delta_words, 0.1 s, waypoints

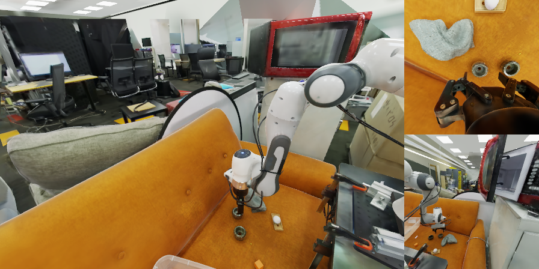R 167 758 558, 3 100 -1, -17 0 -99, 86. Camera 884, -2 49 87, 100 4 0

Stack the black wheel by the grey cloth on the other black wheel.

R left 3 away 2 ccw 1 tipleft 2 open 1
